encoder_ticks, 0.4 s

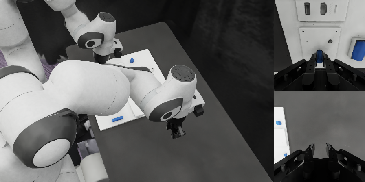R joints 3 -11 10 -149 3 138 -32, 415 -157 187, 0 0 -100, -5 -100 0, 32. L joints 4 -1 10 -165 9 153 -36, 288 326 51, -20 1 -98, -5 -100 0, 15. Camera 86 -585 1140, 24 54 -80, 91 -41 0
2083,1922,2157,348,2084,3622,1682,32,2090,2037,2160,172,2145,3784,1635,15

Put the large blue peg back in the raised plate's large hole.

2083,1922,2157,348,2084,3622,1682,32,2092,1967,2161,164,2151,3721,1629,0
